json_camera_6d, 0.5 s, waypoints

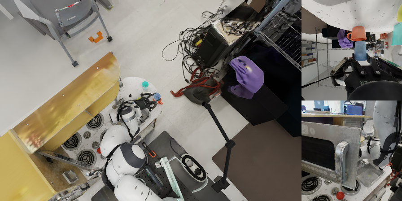R 41 -24 1364, 83 -39 40, -50 -84 22, 48. Camera 1478, 0 -27 -96
{"arm": {"position": [0.041, -0.024, 1.364], "rotation": [-0.250, 0.388, 0.887, -0.502, -0.835, 0.224], "gripper": 0.048}}

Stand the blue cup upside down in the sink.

{"arm": {"position": [-0.063, 0.049, 1.335], "rotation": [-0.658, 0.597, 0.459, -0.549, -0.797, 0.250], "gripper": 0.008}}
